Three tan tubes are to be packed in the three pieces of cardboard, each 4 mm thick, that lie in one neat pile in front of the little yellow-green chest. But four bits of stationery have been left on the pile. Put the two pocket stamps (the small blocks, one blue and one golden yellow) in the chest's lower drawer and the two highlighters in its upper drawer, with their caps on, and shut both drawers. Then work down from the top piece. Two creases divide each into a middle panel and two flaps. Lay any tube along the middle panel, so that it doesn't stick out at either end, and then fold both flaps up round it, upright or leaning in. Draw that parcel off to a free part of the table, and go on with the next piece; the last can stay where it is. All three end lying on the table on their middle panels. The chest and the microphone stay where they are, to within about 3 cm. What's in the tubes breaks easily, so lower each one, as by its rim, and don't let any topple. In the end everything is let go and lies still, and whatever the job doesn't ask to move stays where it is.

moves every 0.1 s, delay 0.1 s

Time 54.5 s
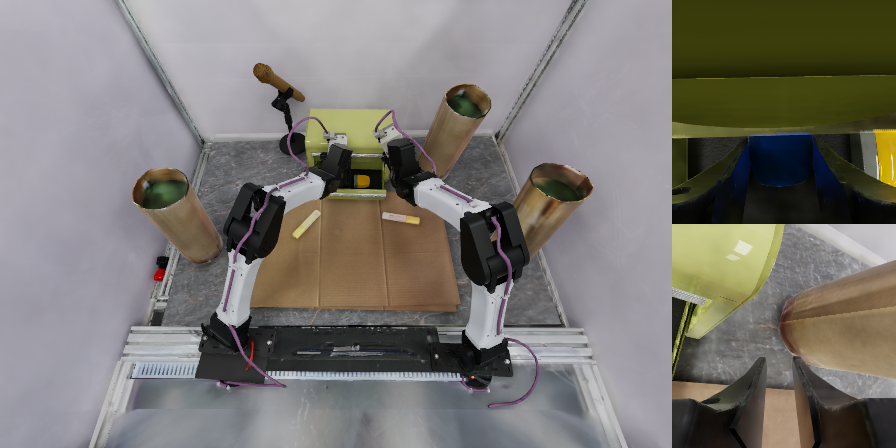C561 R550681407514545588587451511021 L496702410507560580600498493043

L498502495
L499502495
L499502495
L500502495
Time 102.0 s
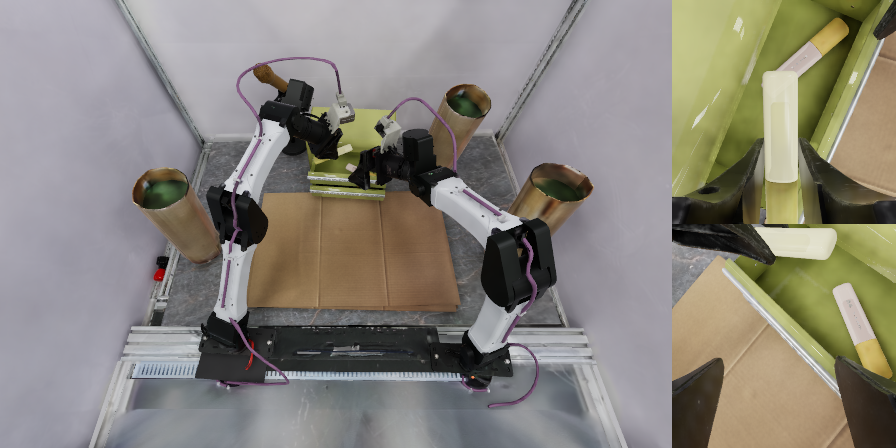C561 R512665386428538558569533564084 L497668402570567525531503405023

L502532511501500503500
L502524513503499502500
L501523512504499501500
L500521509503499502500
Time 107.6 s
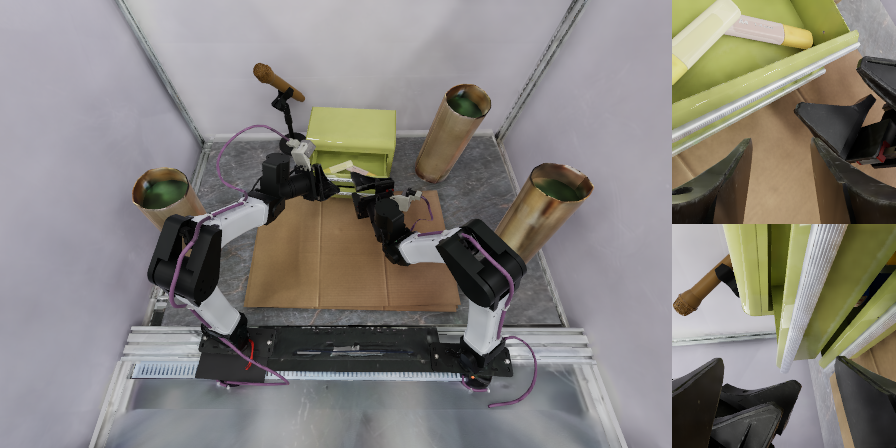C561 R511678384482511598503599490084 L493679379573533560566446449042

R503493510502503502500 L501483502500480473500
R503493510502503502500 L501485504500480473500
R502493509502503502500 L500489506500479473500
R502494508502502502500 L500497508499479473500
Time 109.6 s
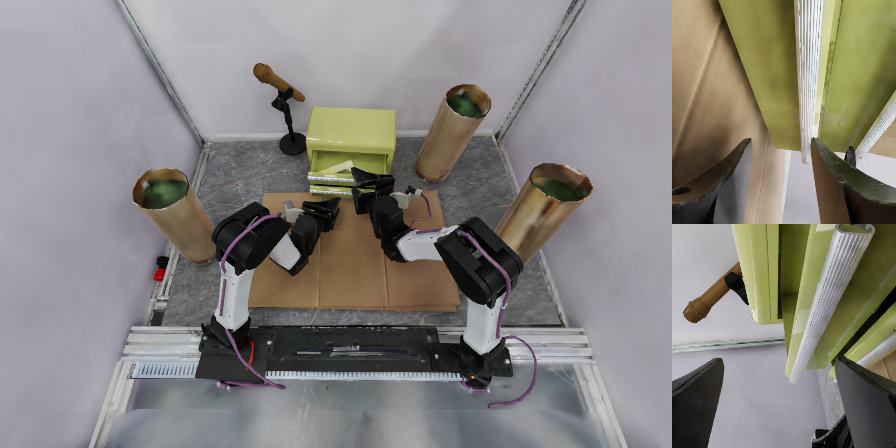C561 R511676387483509598501600491084 L495700382527517595509402515042

L506492512501496495500
L507491513502497496500
L508490514503498496500
L507491513503498496500
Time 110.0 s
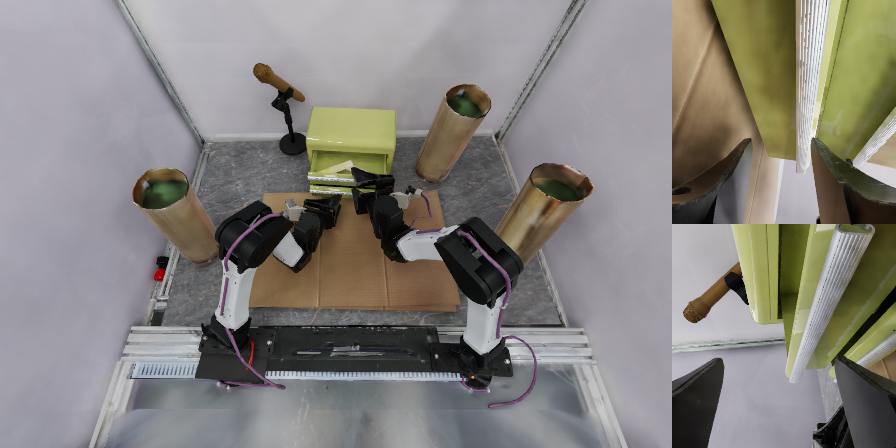C561 R511676387483509598501600491084 L497699385526516595507401515042

L505493509502498497500
L503492507502498497500
L503490506502498497500
L503490506502498497500
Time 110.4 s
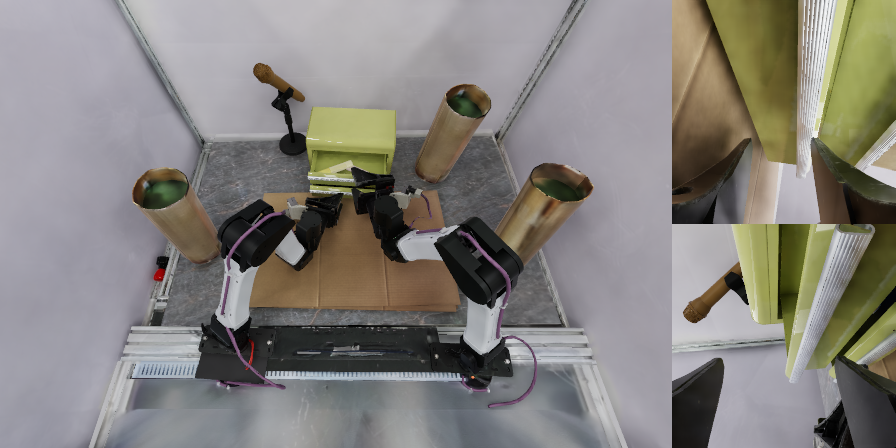C561 R511676387483509598501600491084 L497700385526517595507401516042

L503489506503498497500
L502490506503498497500
L501492504502498498500
L500496501
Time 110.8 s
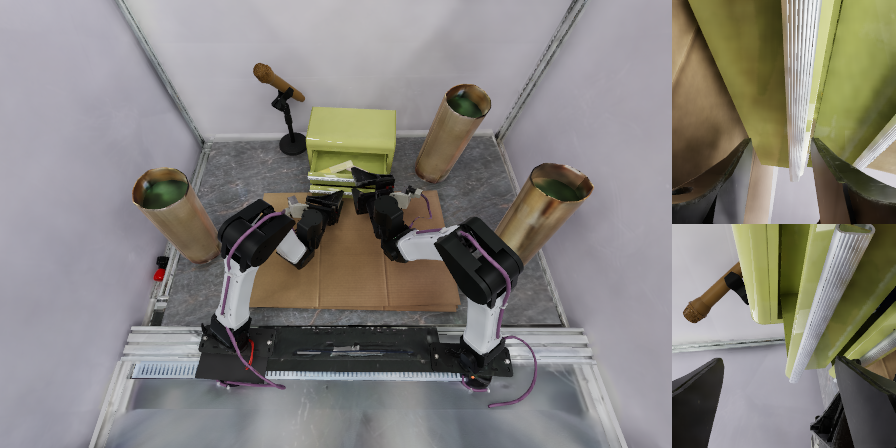C561 R511676387483509598501600491084 L498698387525515596505401514042

L500498500
hold
hold
hold
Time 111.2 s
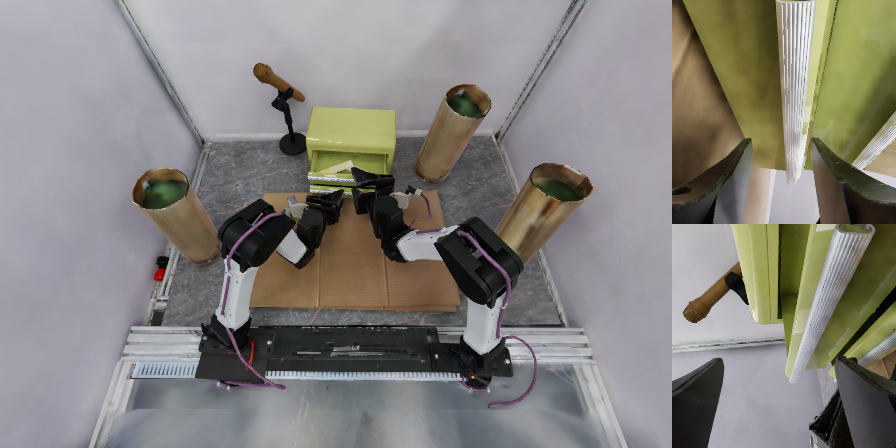C561 R511676387483509598501600491084 L498698387524515596504401514042

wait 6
R499500503 L502497502
R498499505 L504496503
R498499506 L505496504
R497498509 L505497505500501499492
R497499511 L505500505499501500492
R497501511 L504502505499501500494
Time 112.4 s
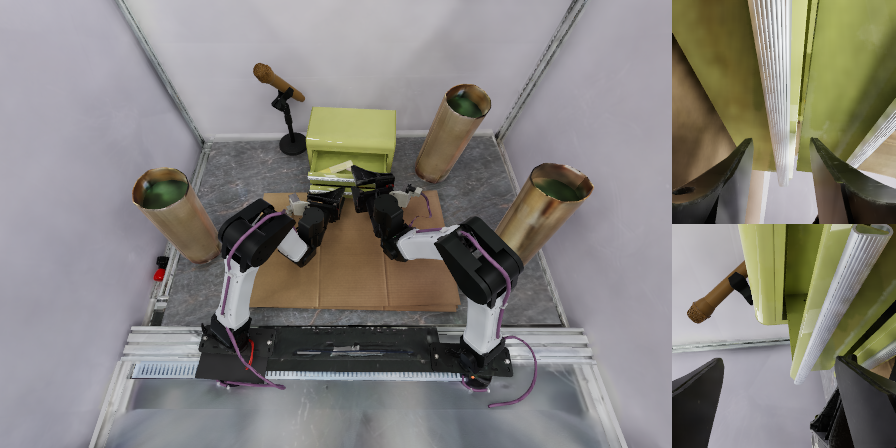C561 R511674388484507598500600493084 L499695388525512596503401512035

R497504508 L503504503
R497507505 L501506501
R498507503 L500509500497500502500
R498507503 L500509500497501502500
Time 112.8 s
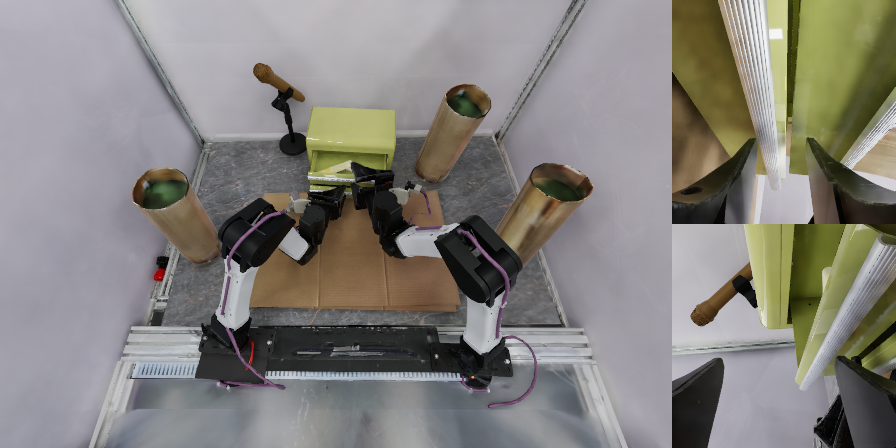C561 R510673389484507598500600493084 L500694389525511596502401511034

R498506503 L500508500497501502493
R498506503 L500506500497500501493
R498505503 L500504500498500501468
R499503502 L500502500499500500472
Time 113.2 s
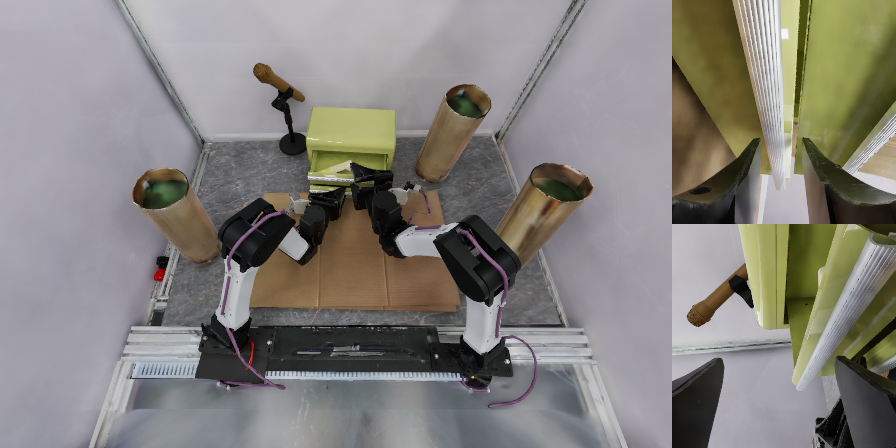C561 R510675390484508598500600492084 L500696389525513596503401513017

L500501500499501500483
L500501500500501501484
L500501500500500501484
hold
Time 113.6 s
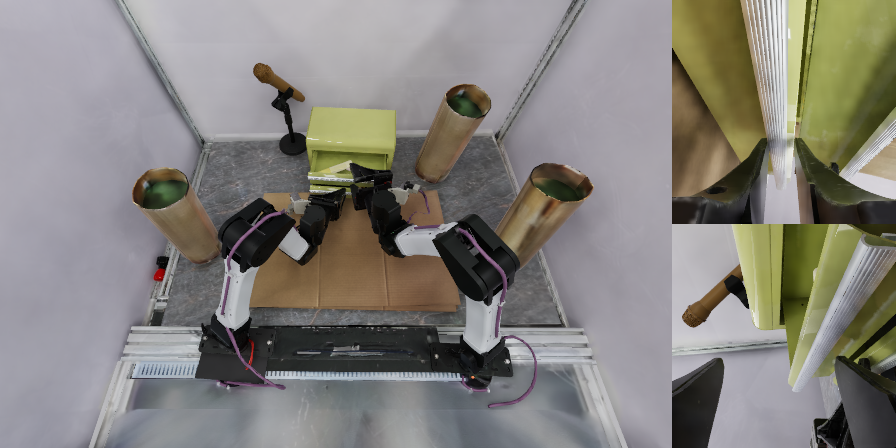C561 R510675390484509598501600491084 L500696389525513596502401513018

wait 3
R500499514 L501501498
R500499528 L501501496
R502499539 L501501495
R504504541 L501501493
R508503542 L501501492
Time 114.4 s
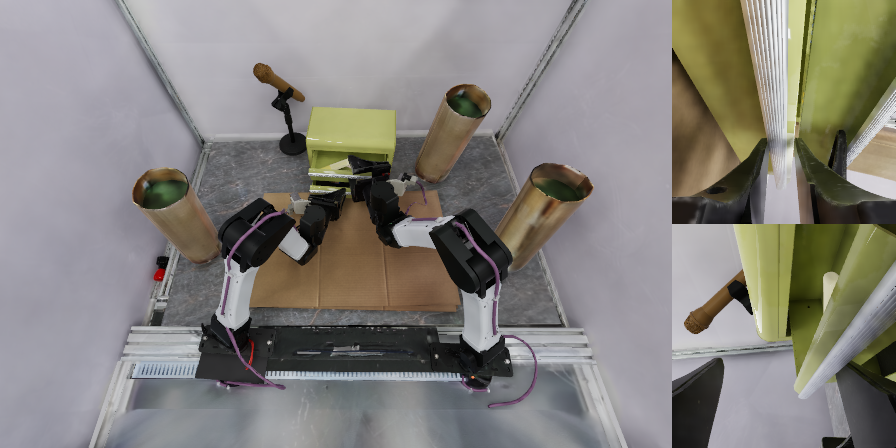C561 R509674400482508598500600492084 L500696389525513596502401513018

R510502543 L501501490
R510502542 L501501489
R510502542 L501501488
R523502535501507499500 L507503480498505502490
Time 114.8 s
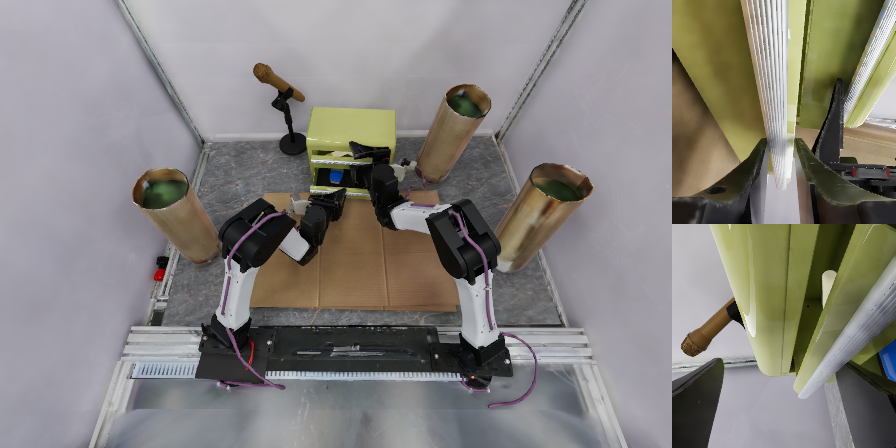C561 R510674413482508598500600492084 L500696389524513596502401513018

R535502528502512500500 L513506473495509504490
R537502518502513500500 L514506472495510504490
R545499518503517500500 L517507468493513505488
R557497522505522501500 L521509462493516507488
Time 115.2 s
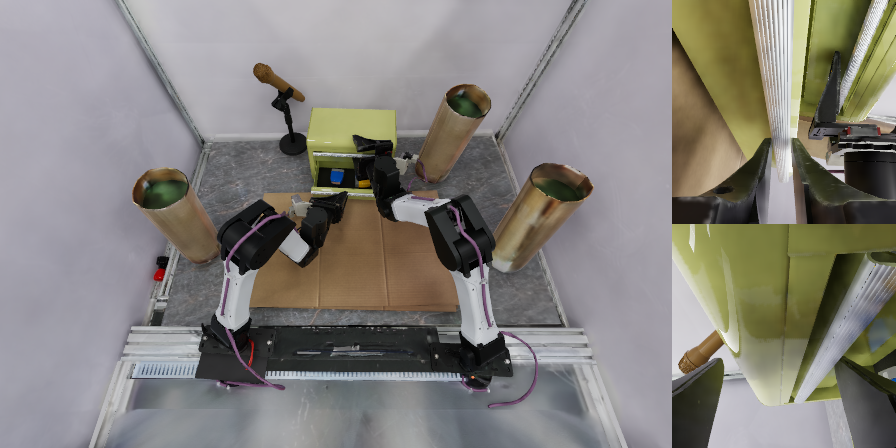C561 R513676418484508598500600491084 L501696387525516596503401516013

R560497523505523501500 L523510460493517507488
R558495522505522501500 L522510464494517506490
R557494521505522501500 L522511465495516505490
R556494521505522501500 L522512465495516505490
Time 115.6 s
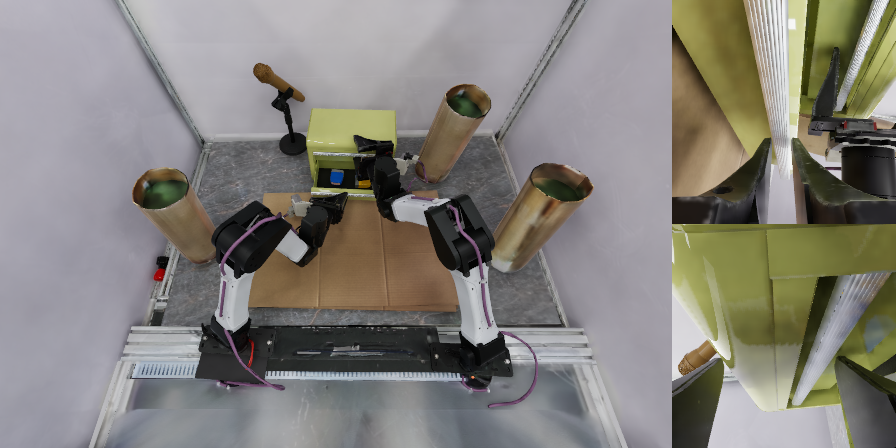C561 R514676418485508599499600492084 L501696385526519595505402518011

R555493520505521501500 L521510467496515504490
R540490513505516501500 L509508481497508503500
R518488505505509501500 L499502491499504502500
R500500500500500500500 L500500500500500500500
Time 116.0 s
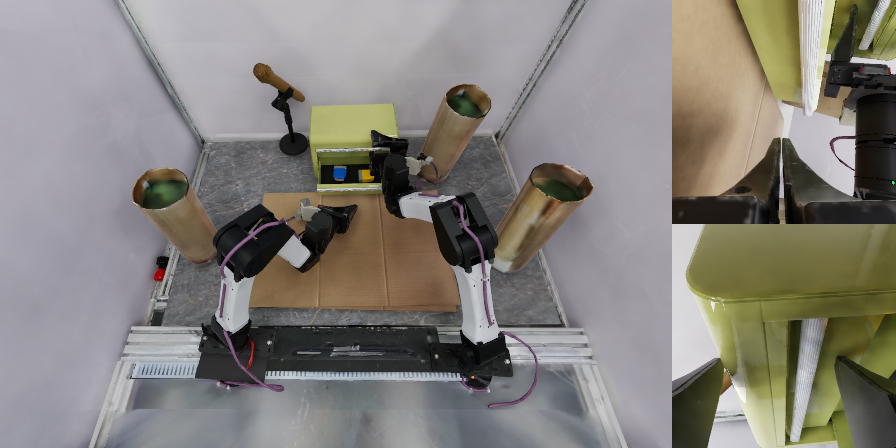C561 R528677424502506600498600494084 L508700376539525589512403522000

R500500500500500500500 L500500500500500500500
R498502500
R498502500 L500499502
R497502499499495500500 L498498506501496499514
R497502498498490499500 L497496509503492498509
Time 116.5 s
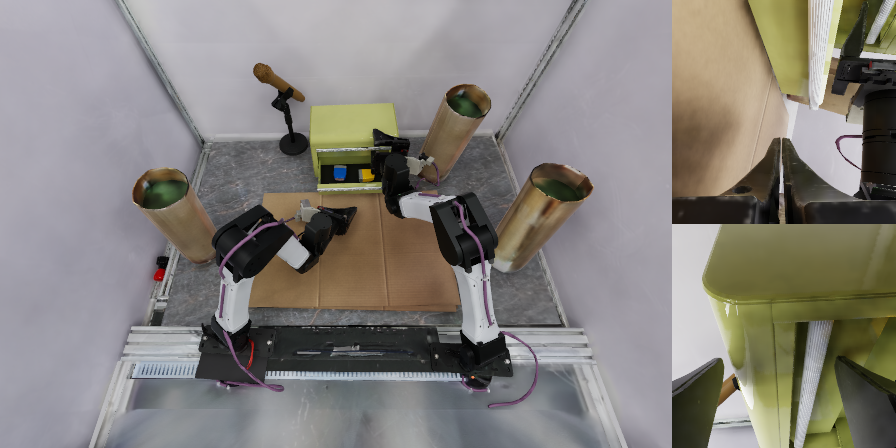C561 R529676424503506600498600494084 L508700376540525588512403522001

R495501496497483499500 L495493516505487497524
R494501493496477498500 L492490523507481495514
R490501491495473497500 L492487529508478493527
R485501487494471497500 L492487531509476492516
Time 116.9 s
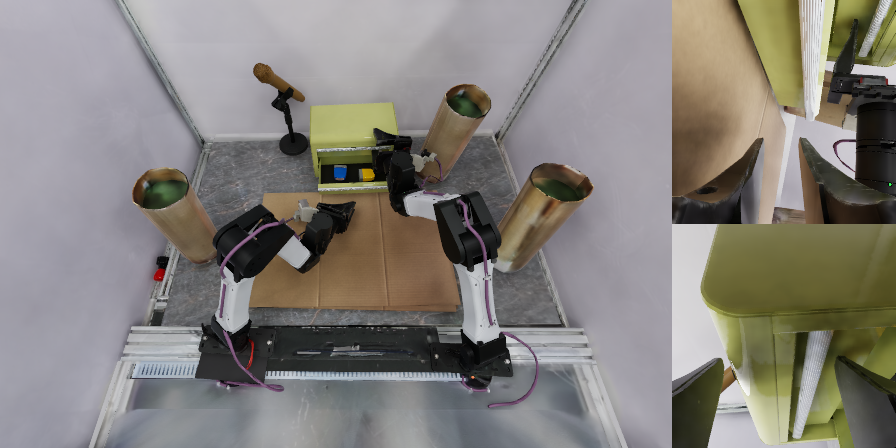C561 R529677425491506599500600494084 L507698379531522593510402520029

R477499486494476498500 L491490531507480493515
R469496486496482499500 L491493530506483494505
R464494486496486499500 L493496526504488495500
R465494488497490499500 L495498522503491495500
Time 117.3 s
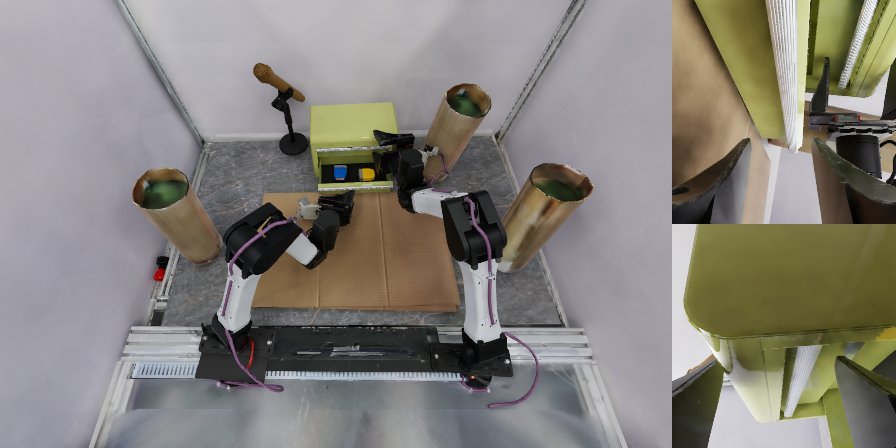C561 R528678425480509598502600491084 L507696386519516597505401515044

R468494489497491499500 L495500516502493496500
R469495489498492500500 L494501513501494496500
R473497490497493500500 L493501512501494496500
R476499492497494500500 L493502511501494497500
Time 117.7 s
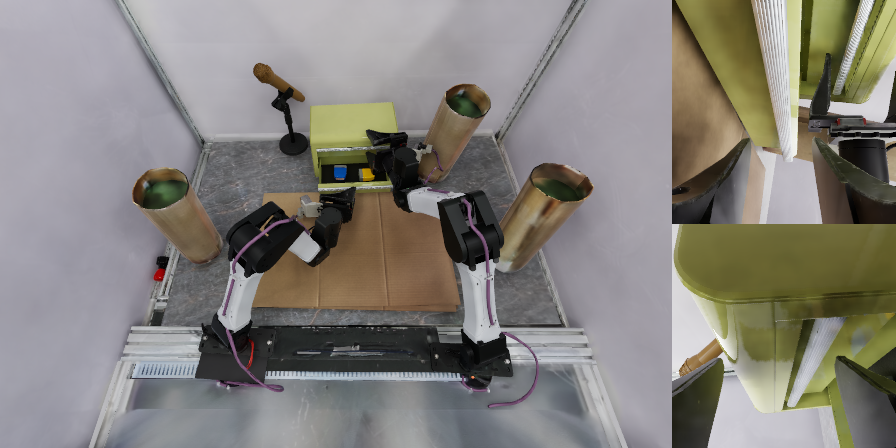C561 R522676424476509597502600491084 L507696387519515597504401514044

R477501492497494500500 L493502511501494497500
R477502492497495500500 L494502510501495497500
R477505492496495499500 L494502509501495497500
R479507493496496499500 L496499505501497497500
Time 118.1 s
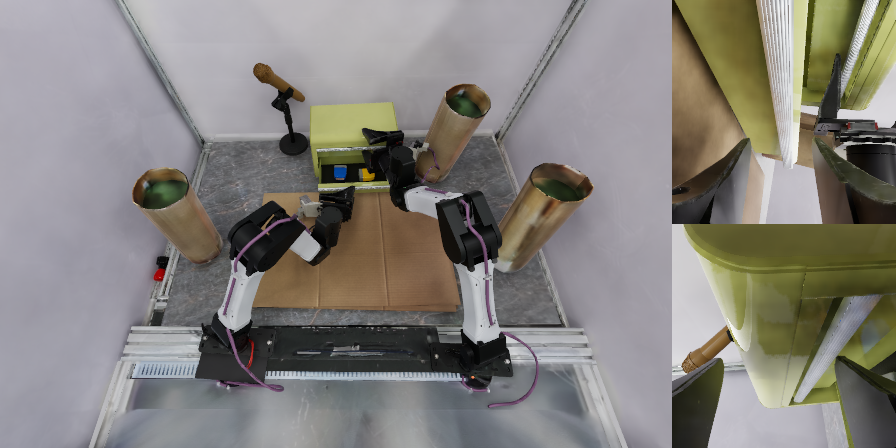C561 R519674424475508597502600493084 L506697389516515598503401515044

R482508493496496499500 L498497503501498498500
R486511494495496499500 L500496501
R488513494495496499500 L501497500
R488513494495496499500
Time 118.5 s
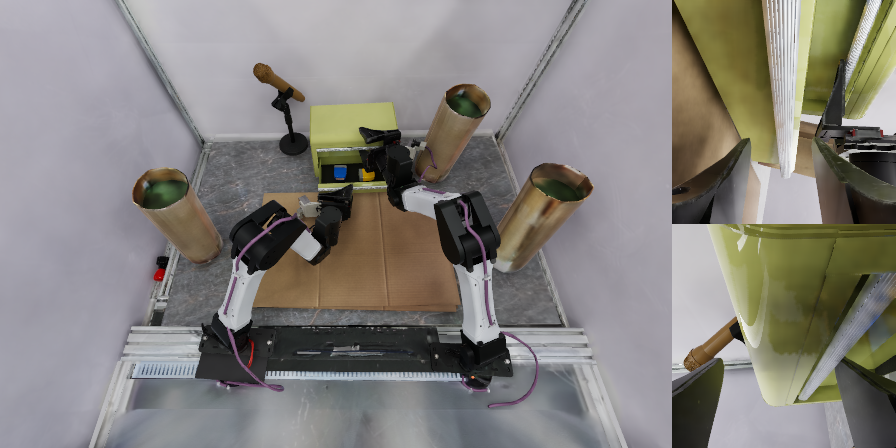C561 R518673424475507597502600493084 L505696390514514598501401514044

R488513494495496499500
R489512494496496499500
R491509495497496500500
R494506496498497500500
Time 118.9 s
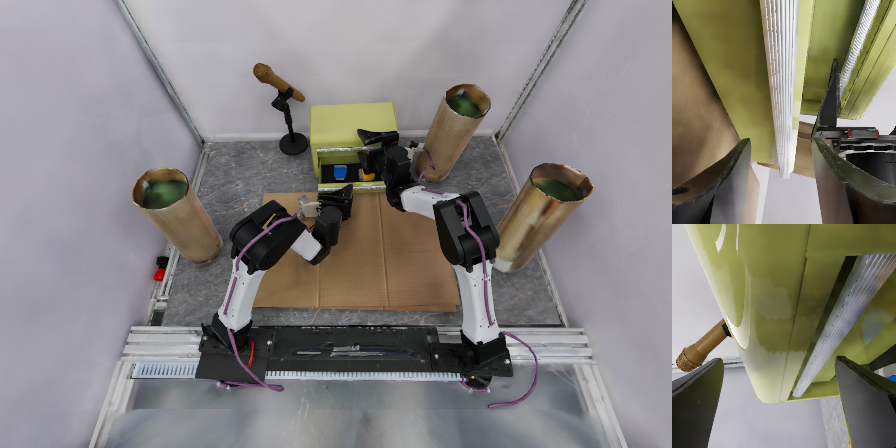C561 R516676423474510596503599490084 L505696390514514598501401514044

R497503498
R499501498
hold
hold
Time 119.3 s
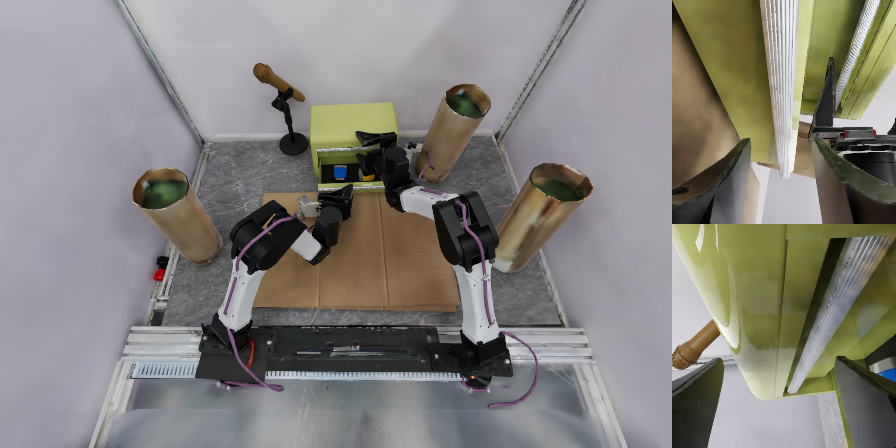C561 R515676422472511595504599489084 L505696390514514598501401514044

hold
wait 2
R501499503 L502500503
R501499506501501501500 L503500506
R501499507 L503499507
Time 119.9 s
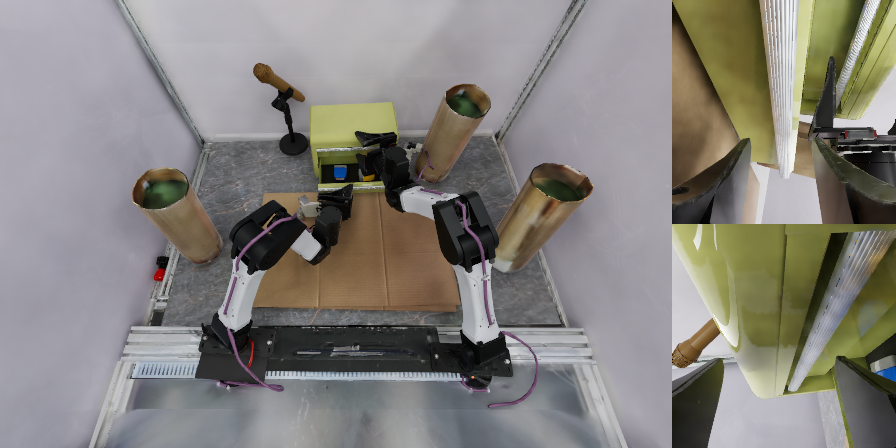C561 R515676422472511595503599489084 L505695391514513598500401513044

R501497510 L503502508499501501492
R501494512502501502500 L502506509498500502492
R501490512503501502500 L502508510498500502494
R502492510 L500510508498500503500
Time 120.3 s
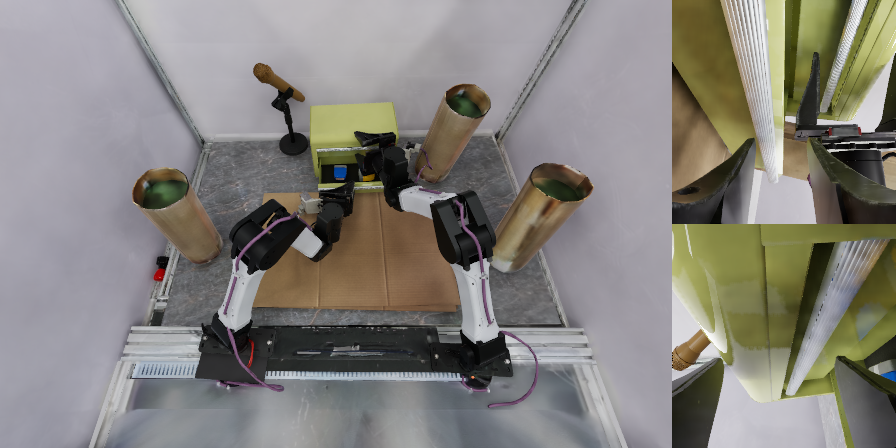C561 R514677424472511595502599489084 L507693393513512598499401512036

R503494507 L499511505498501502500
R503494505 L498511503498501502500
R503494505 L499510502498501502500
R502495505502501500486 L500510501498501502491
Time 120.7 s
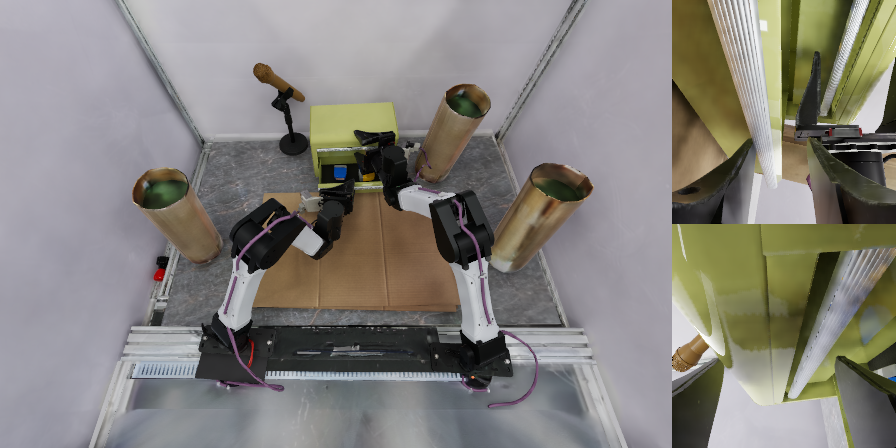C561 R514677425472511595502599489084 L507693394513512598499401512036

R503496505502501500486 L500509501498501502491
R502496504501501500460 L500508501498501502466
R503499503501501500460 L500504501499500502472
R502502503500501499460 L500500501500500500483
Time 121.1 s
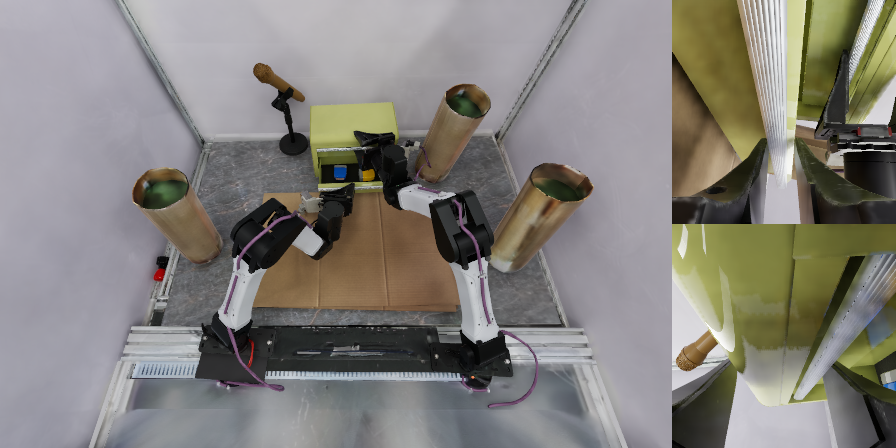C561 R514676425472509595501600491065 L507696394514514598501401514018

R503502503500501499460 L500500502500500501483
R502502502500500499460 L500500502500500500483
R501502502 L500500501
R501502501
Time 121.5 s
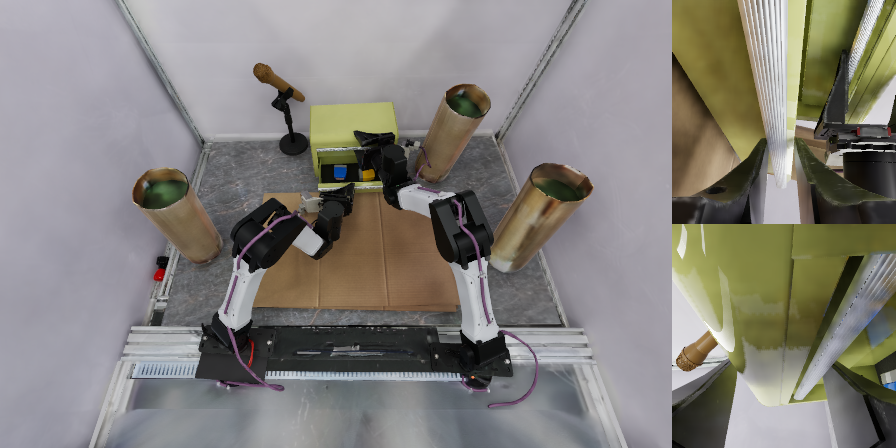C561 R514676425472509595501600491065 L506696394513514598501401514018

R501502501
R501502501
R501502501
R501502501
R502502500
R501502500
R502502500
R501502500
R501502500
R501502500
R501502500
R500502496499501499490 L498500496501501501490
R499502492499502499490 L495500493501502501490
R497502487499504499490 L492500487501504501490
R495502482499505499490 L489500483500505501490
R496502482499505499490 L489500483500504501490
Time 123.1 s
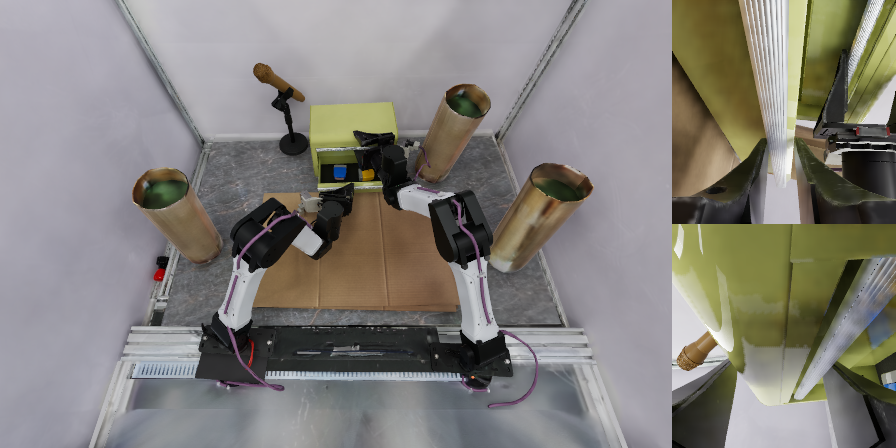C561 R513676425471507596500600493064 L506696393515513598500401513018

R498502483498506499490 L490500483500504502490
R499502484498506499490 L490500484500504502490
R499502483497507499490 L490500484499504502490
R499502484497507499490 L490500485499503502490
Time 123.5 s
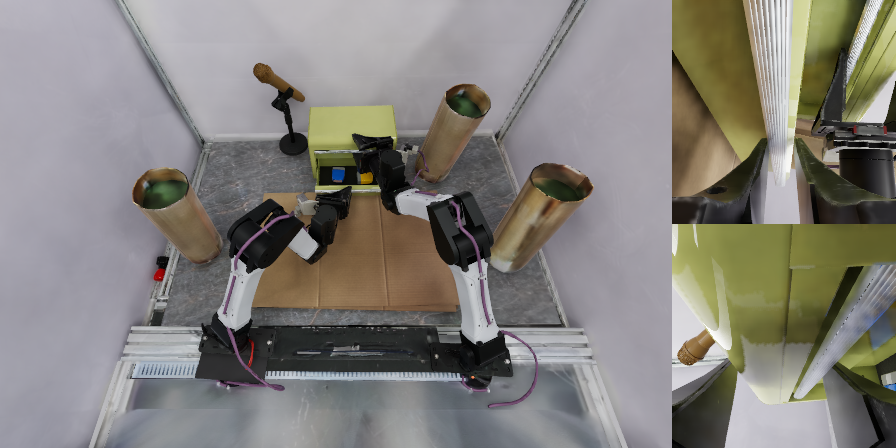C561 R512676421474506596500600494064 L504696390519513597500401513017

R500502485497507499490 L491500486499503502490
R500502484497506499490 L491500486499503502490
R500502484497506499490 L491500485499503502490
R500502486497505499490 L492500487499503502490
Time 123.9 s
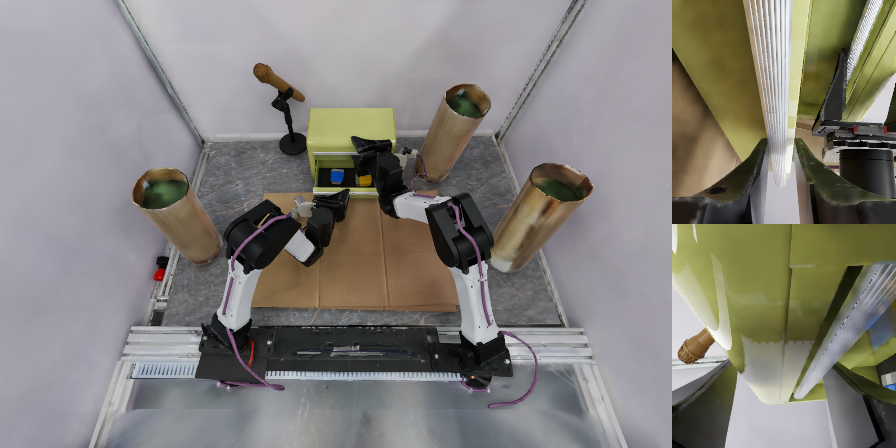C561 R511676419476506597500600494064 L502696388521513597501401513016

R501502489497505499490 L493499490500502501485
R501502490497504499490 L494498493500501501488
R501502491497504499490 L494498494500500501488
R501502491497504499490 L494498494500500501488
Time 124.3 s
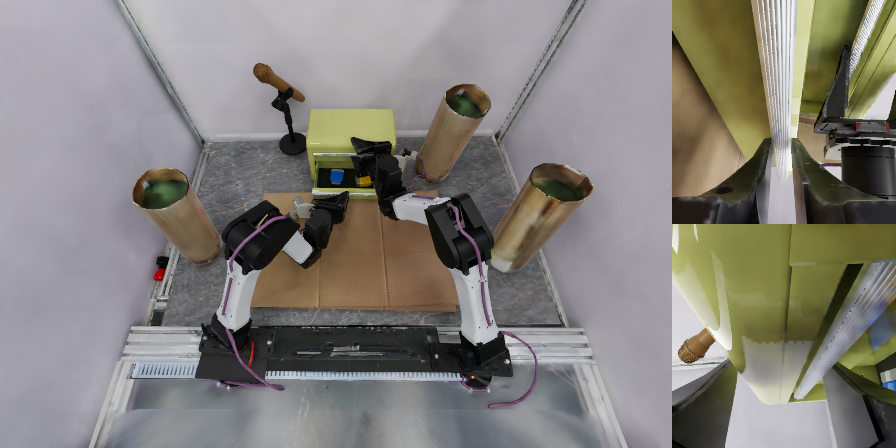C561 R511676419477506597500600494064 L502696387522514597501401514013

R501502491497504499490 L494498494
R501502492497503500490 L495498495
R501502495497502500490 L497498498
R502502498497502500490 L498498500
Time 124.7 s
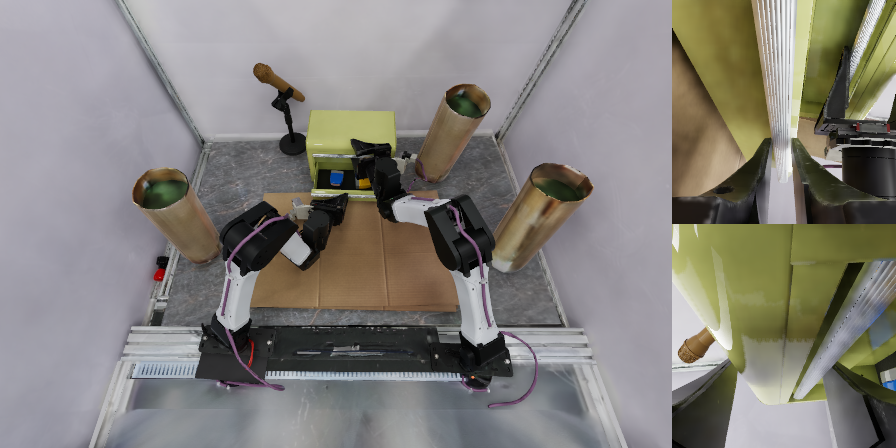C561 R511676416479507598500600493064 L501696385523514596502401514013

R501502500 L498499501
R501502500 L498498502
R501502500 L499498502
R501502500 L499499502
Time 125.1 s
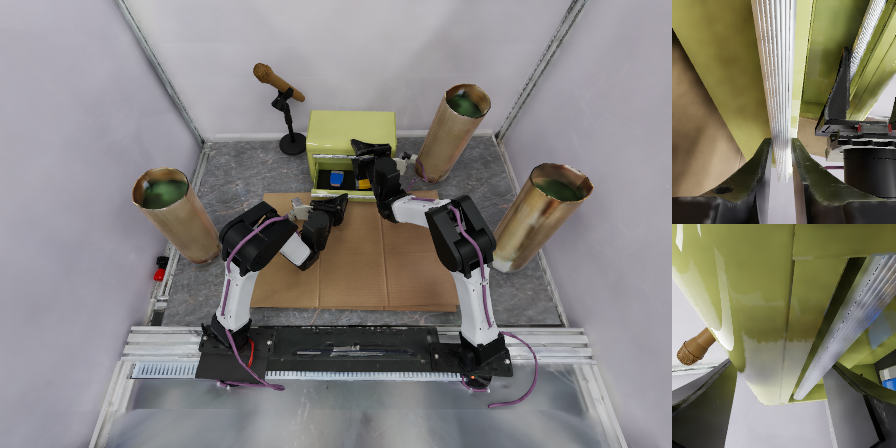C561 R511676416480508598500600492065 L501696385523514596502401514013

R501502501 L499499502
L499499502
L499498502
L499499502
L499499502
L499499502
R500501500 L500498516
R499501499 L501498530
R498501498 L502498544
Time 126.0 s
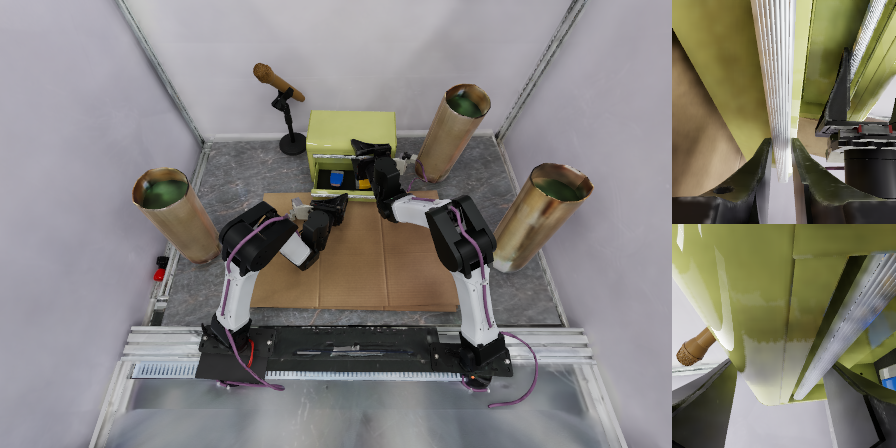C561 R511676416481509598500600491065 L501696386523515596503401515013

R497501498 L502498551
R497502498 L502499552
R496502498 L502499551
R496502498 L501499551
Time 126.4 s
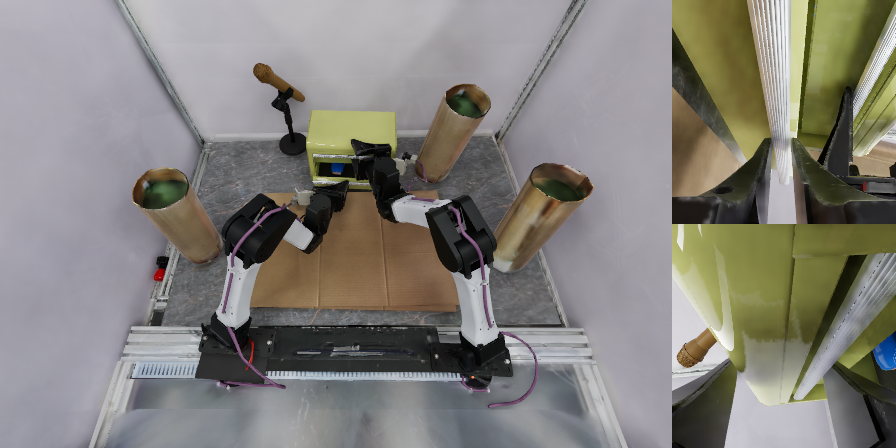C561 R511675416481509598500600491065 L502696401522516596503401515013

R496502498 L501499551
R482501491500493499490 L490499544504496497490
R469500483500488499490 L478499538506491496490
R467499483500487499490 L476499527507490496490
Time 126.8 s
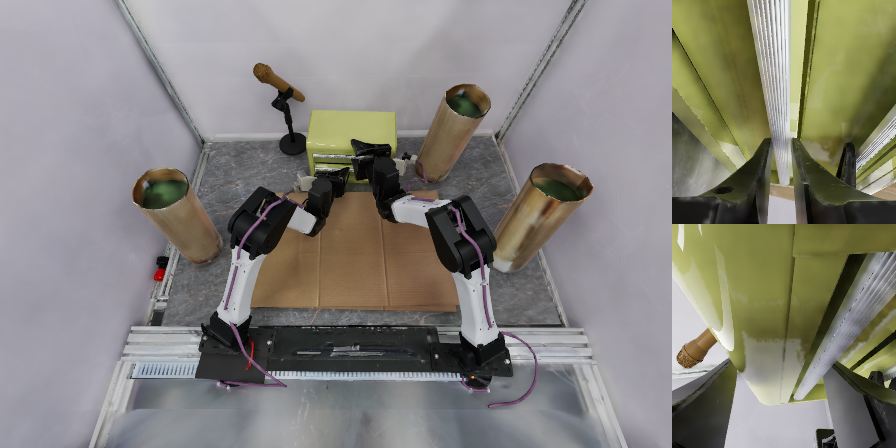C561 R511676416482509598500600491065 L503696412523515596503401514013

R455498475500482499490 L466498529508486495490
R443497467500477498490 L456498534509482494490
R439497465500476498490 L454498535508481494490
R440497465501476498490 L454497533507481494490
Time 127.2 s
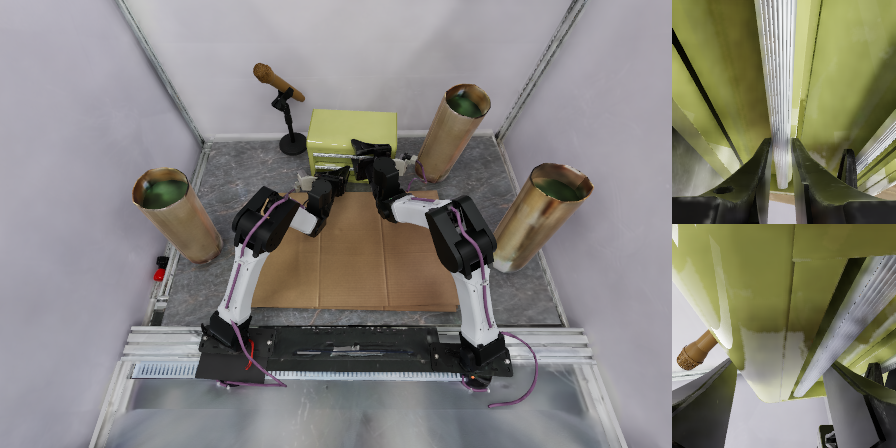C561 R511676416482510598500599490065 L503696414522509597501400509013

R442497466501476498490 L455498530505482495490
R444497467501477499490 L456498529503483495490
R445497468501477499490 L457498528503483495490
R459493477503482501460 L465498521502486495490
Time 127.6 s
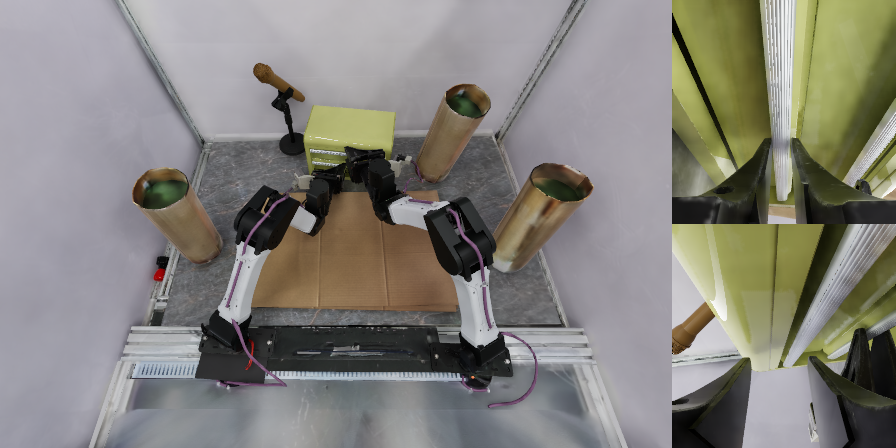C561 R500680409471517594507598484024 L496696418515506599501400506013

R481479492508489505476 L480498512502490494490
R505475508509498506484 L503499500500499496490
R518475516510505507500 L517499491498505497490
R526477521509509506500 L523499486496508498490
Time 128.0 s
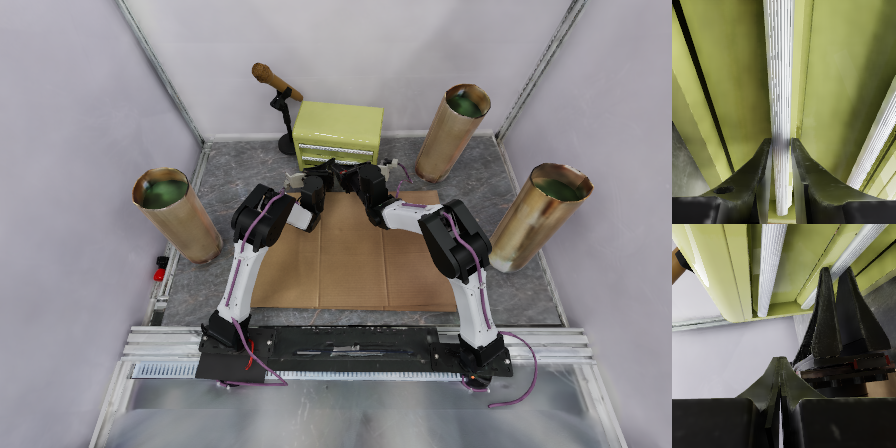C561 R497681406464518591508598484000 L491696421507505600501400505013

R523478519509509506500 L524499486496509498490
R521481517508509505500 L526500483495510499490
R518481515508509505500 L528500481494512499490
R518482515508509505500 L530500478493513500490
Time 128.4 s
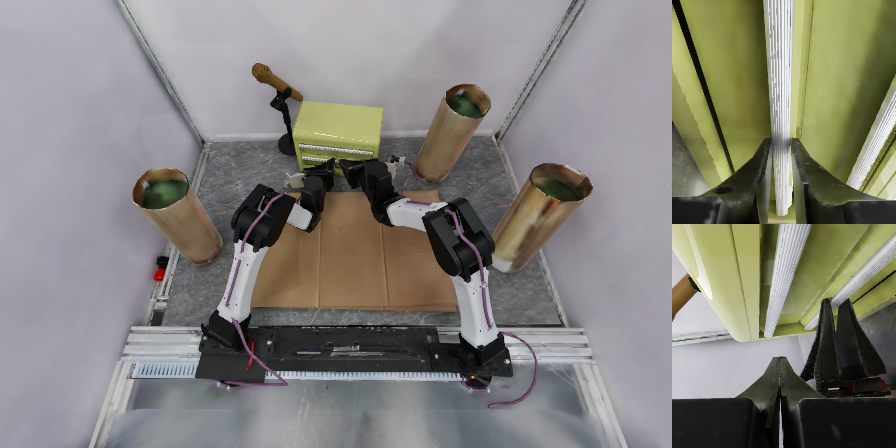C561 R502680409469517594507598484000 L491696421507506600501400506013

R518482515508509506500 L532500477493514500490
R517483515508509506500 L534500475493515500490
R516484514508508506500 L536500474493516500490
R515484514507508506500 L536500473493516500490
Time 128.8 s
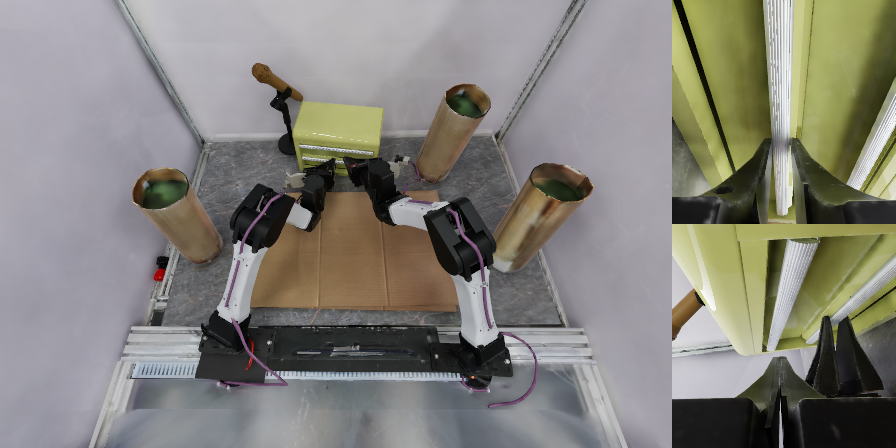C561 R506680411474516595507599485000 L491696421506508599501400508013

R514486514507508505500 L538500472493517500490
R513486513507507505500 L538500472494517500490
R510486512507506506500 L537500473495517500490
R508486510507505506500 L536500474495517499490
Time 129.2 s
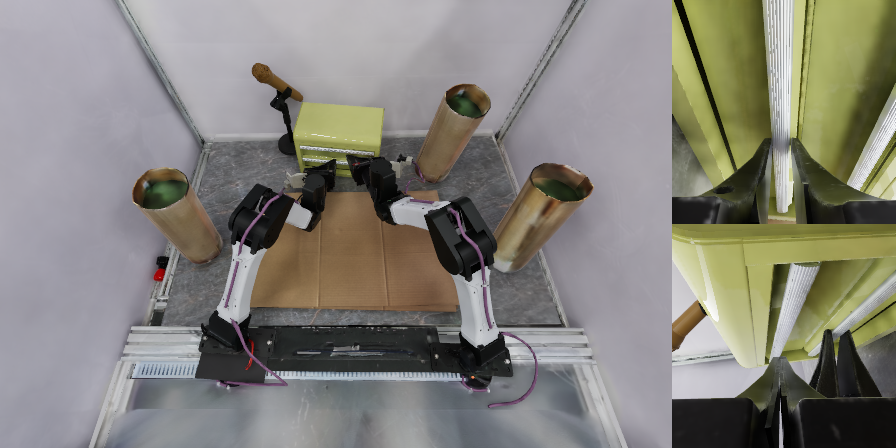C561 R508680413477516596506599485000 L492696420507511599501401510013

R506486510507504506500 L536500475496517499490
R506486509507504506500 L536500475496517499490
R506487509507504506500 L536500475496517499490
R506486509507504506500 L535500477496516499490
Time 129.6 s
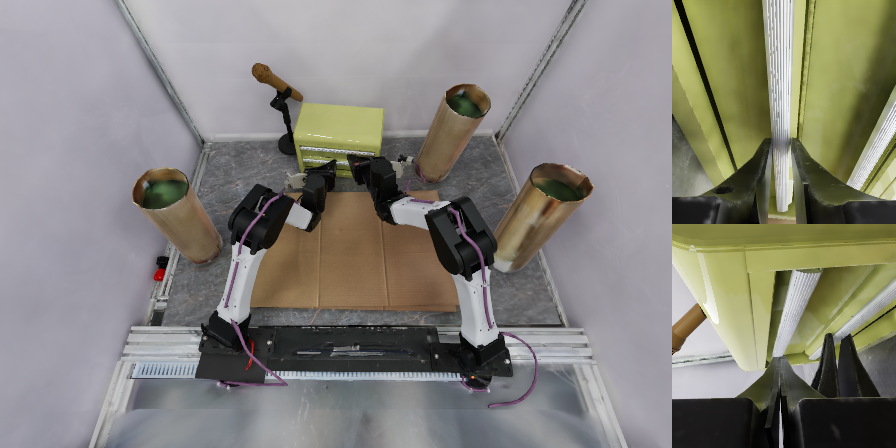C561 R508679413477515596506599486000 L493696418508512599502401512013

R505488509506503505500 L531500482497515499490
R503491507505502504500 L524500488499513499490
R502491506504502503500 L517500493500511500490
R502489505504502502500 L514500494500510500490
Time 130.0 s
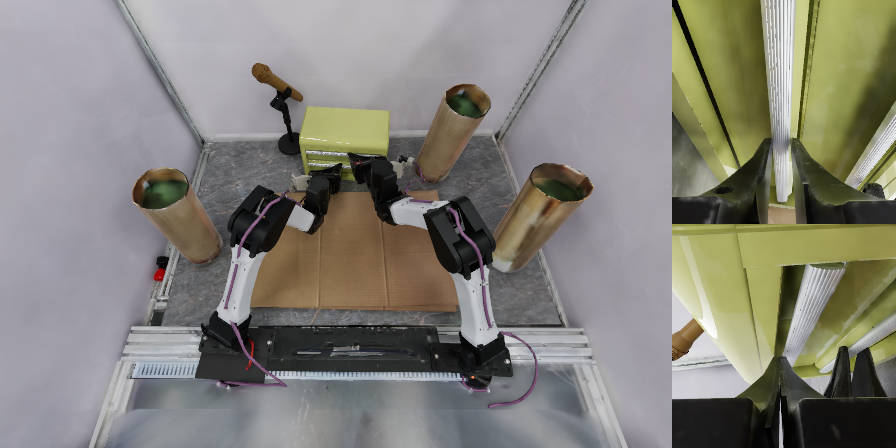C561 R509679414479512597503599488000 L497696415513514598502401514013

R502488504503501502500 L513500494500508500490
R501488503503501501500 L512500495500508500490
R501488503503501501500 L512500495500507500490
R501489503503501501500 L511500495500507500490
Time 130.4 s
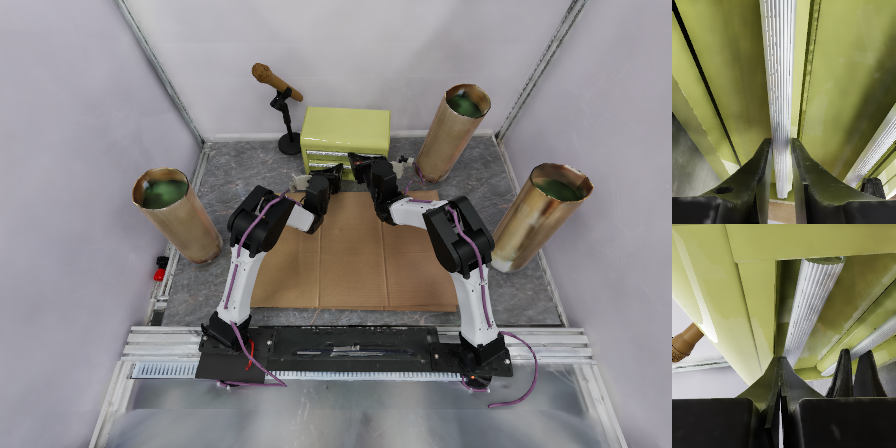C561 R509679414479512597502599488000 L498696415516514598501401514013

R501489502503501501500 L509500496500505500490
R500489502503500501500 L508500496500504501490
R500489501 L506501497500503501490
R499490501 L505501497
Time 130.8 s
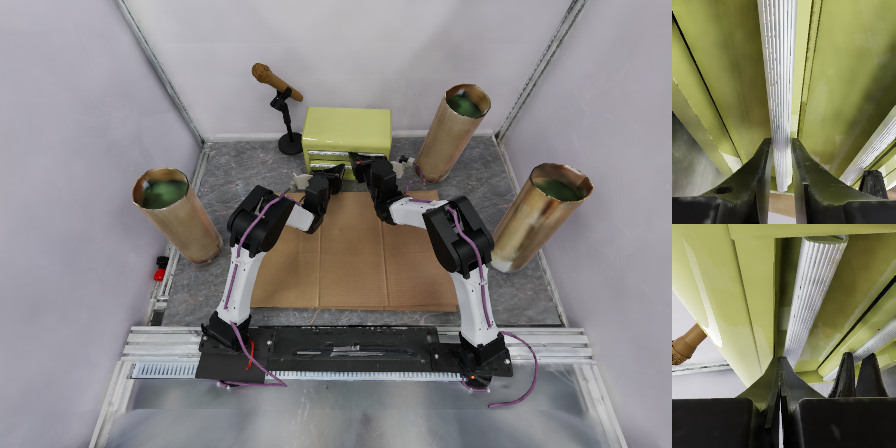C561 R509679415480512597502599489000 L499696415519514597501401514013

R499490501 L503501498
R499491500 L503502498
R499491500 L502502499
R498492500 L501502499
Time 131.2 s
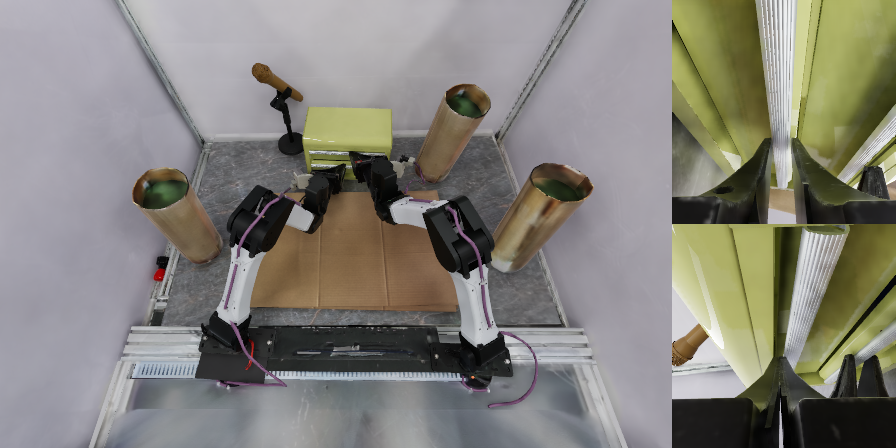C561 R510679415480511597502599489000 L500695414520514597501401514013

R498492500 L501502499
R498492500 L501502499
R498492500 L501502499
R498493500 L501503499
R498493500 L501503499
R498493499 L500503499
R498493499 L500503499
R498494499 L500503500
R499494499 L500503500
R499494500 L500503500
R499494500 L500503500
R499495500 L499503500
R499495500 L498504500
